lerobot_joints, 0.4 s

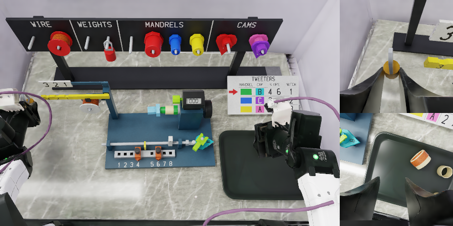R joints -6 61 58 -48 -13 -17, 268 -305 191, 62 17 -76, 27 -96 1, 47. L joints 24 82 36 36 19 1, 409 430 179, 98 8 -16, 8 -100 4, 27. Camera -24 5 951, 46 -3 -89, -2 -100 3
{"right_j1.pos": -6.1, "right_j2.pos": 61.4, "right_j3.pos": 57.7, "right_j4.pos": -48.4, "right_j5.pos": -13.4, "right_j6.pos": -16.7, "right_grip.pos": 54, "left_j1.pos": 24.4, "left_j2.pos": 82.0, "left_j3.pos": 36.3, "left_j4.pos": 36.3, "left_j5.pos": 19.0, "left_j6.pos": 0.9, "left_grip.pos": 31}

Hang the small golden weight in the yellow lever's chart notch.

{"right_j1.pos": -6.1, "right_j2.pos": 61.4, "right_j3.pos": 57.7, "right_j4.pos": -48.4, "right_j5.pos": -13.4, "right_j6.pos": -16.7, "right_grip.pos": 53, "left_j1.pos": 21.2, "left_j2.pos": 81.5, "left_j3.pos": 33.8, "left_j4.pos": 40.3, "left_j5.pos": 19.7, "left_j6.pos": 2.3, "left_grip.pos": 0}
